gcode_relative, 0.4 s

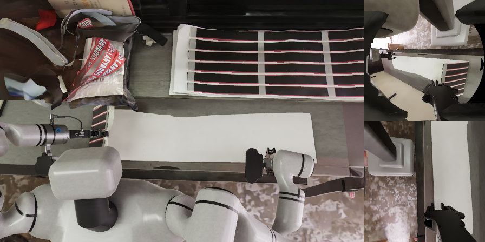R 181 -431 38, 17 -1 -98, 98 -3 17, 28. L 243 105 178, 22 -57 -80, 5 82 -57, 9. Camera 4 -201 1147, 28 6 -96, 1 -100 -6

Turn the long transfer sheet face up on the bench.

T1 G91 G1 X0.0 Y0.0 Z0.0 A0.0 B0.0 C0.0 S28.0
T2 G91 G1 X1.8 Y45.7 Z23.0 A-0.5 B0.2 C0.4 S0.0
